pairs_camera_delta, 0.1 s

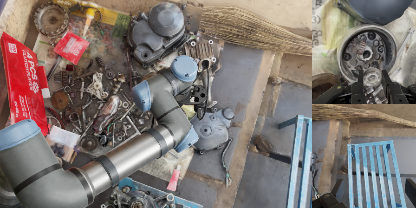R 542 218 1065, 12 -33 94, 97 25 -3, 88. L 40 35 1448, -12 44 89, -11 88 -45, 28. Camera 1532, 0 -16 -99

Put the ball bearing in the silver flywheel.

L: position x=-4 y=+12 z=+23 rotation rx=-0.1 ry=-0.1 rz=+0.0 grip=-28
